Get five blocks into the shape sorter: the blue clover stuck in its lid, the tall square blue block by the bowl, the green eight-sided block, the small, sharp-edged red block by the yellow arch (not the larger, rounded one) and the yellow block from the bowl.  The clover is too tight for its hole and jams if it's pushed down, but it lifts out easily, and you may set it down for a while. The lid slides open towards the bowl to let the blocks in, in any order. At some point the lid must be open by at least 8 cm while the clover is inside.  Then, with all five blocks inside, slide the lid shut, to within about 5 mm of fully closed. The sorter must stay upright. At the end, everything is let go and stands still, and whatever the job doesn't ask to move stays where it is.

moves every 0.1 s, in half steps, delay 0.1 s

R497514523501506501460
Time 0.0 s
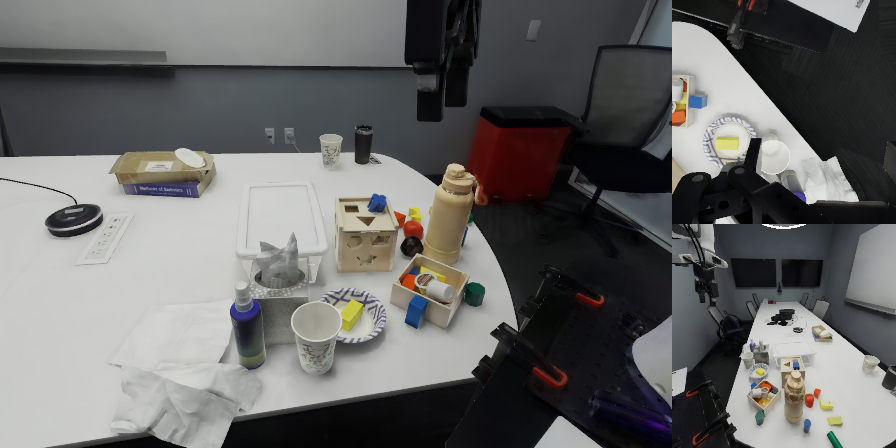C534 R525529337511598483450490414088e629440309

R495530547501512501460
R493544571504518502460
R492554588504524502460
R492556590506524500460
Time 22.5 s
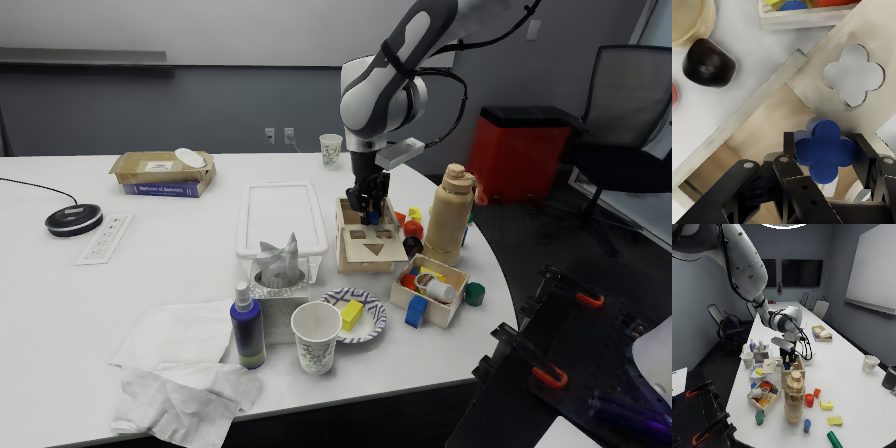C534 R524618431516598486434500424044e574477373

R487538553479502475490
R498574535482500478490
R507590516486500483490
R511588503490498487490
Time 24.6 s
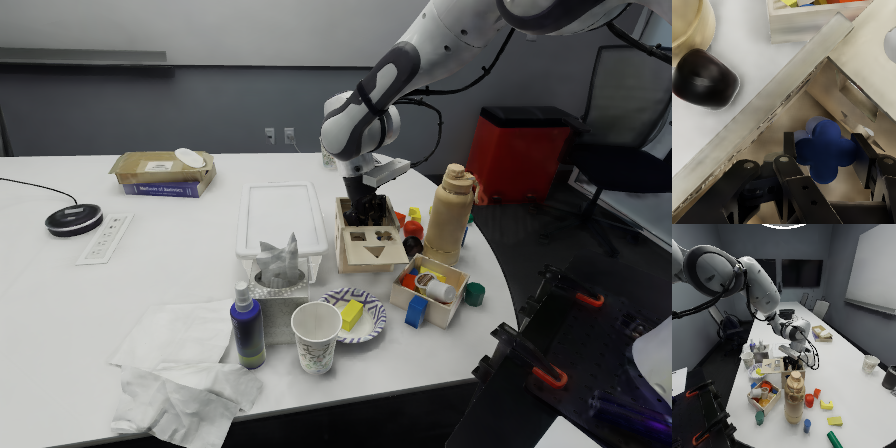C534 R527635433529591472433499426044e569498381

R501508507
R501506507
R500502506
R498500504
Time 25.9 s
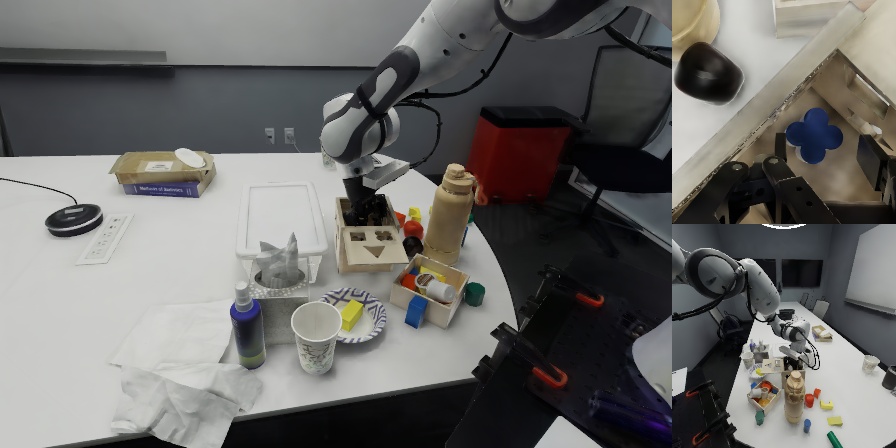C534 R527636434530592474434500425055e568499381

R481400512
R480366514505500509500
R483346511514500517500
R503350492518512522500
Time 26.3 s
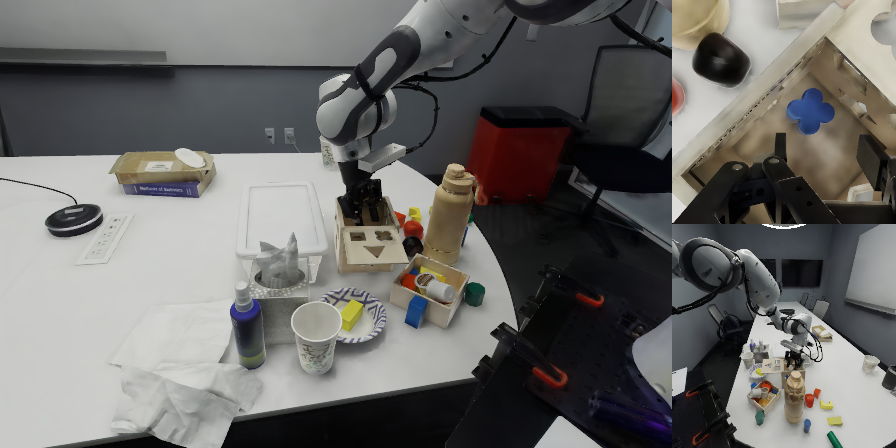C534 R523625439528593477434501425055e569493379

R523360467519522526500
R548400440514538520500
R563434424510550513500
R570464414505558509500
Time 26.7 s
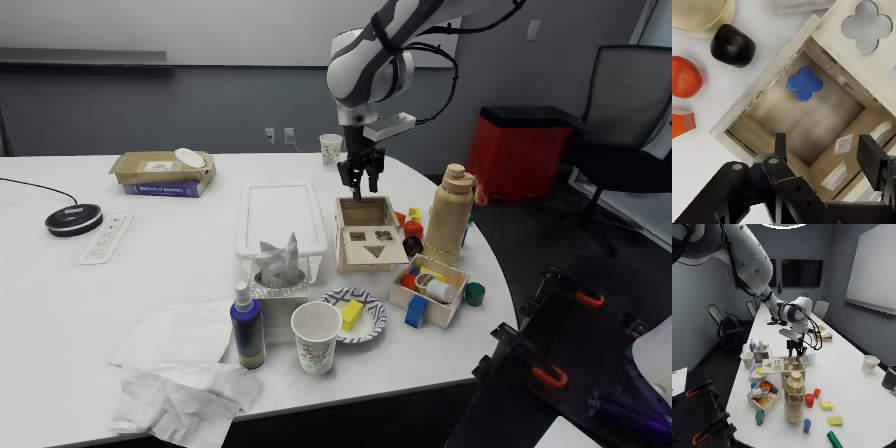C534 R521608441516598485428501431055e575477374

R567482414504562507500
R564488417503564506500
R564488419501564504500
R561484425503564503500
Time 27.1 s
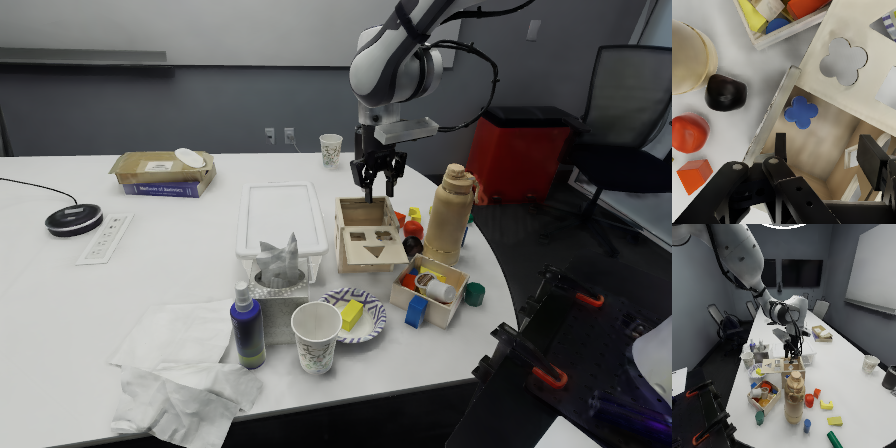C534 R528606433509598485412501453055e579468369

R558482428503564503500
R558480428504564504500
R558480428506564503500
R562482429504564502500
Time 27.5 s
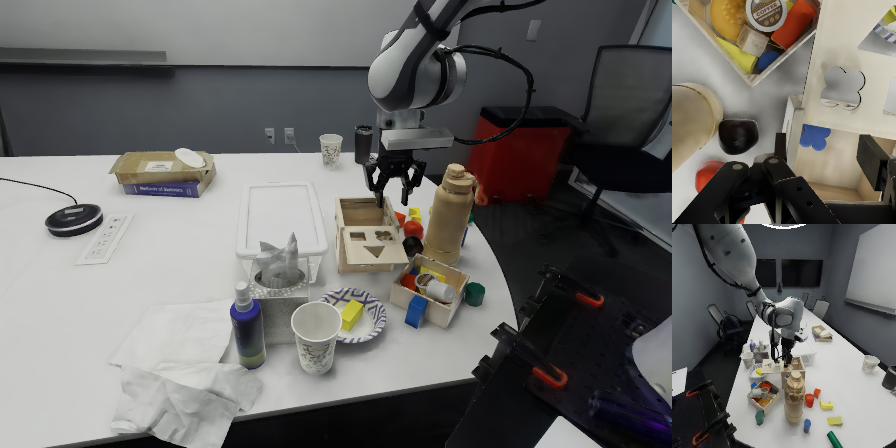C534 R535607427504599485402501481055e583462365

R564482428504564502500
R564482431504564502500
R565480432504564502500
R568480435504564502500
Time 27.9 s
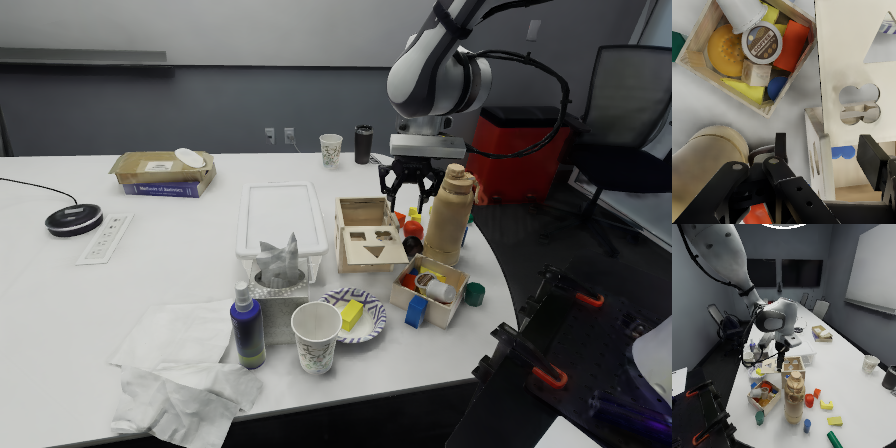C534 R542607421500599487400501509055e586457361

R566480436504564502500
R569480439503564500500
R568482441503564500500
R569484445503564500500
